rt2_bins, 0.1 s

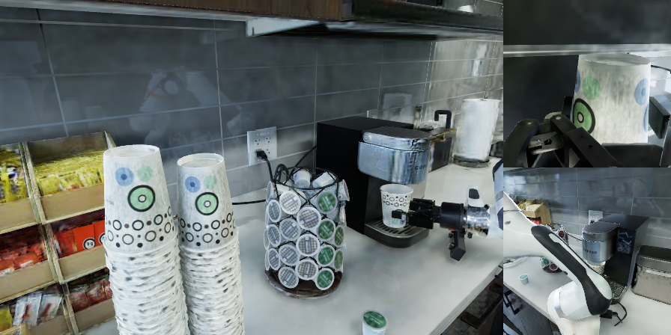R 594 -289 98, 90 42 -7, -42 91 0, 72. Camera 147 495 514, 80 -51 -32, -54 -84 -4

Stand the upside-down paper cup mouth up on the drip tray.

0 128 128 127 128 128 128 42
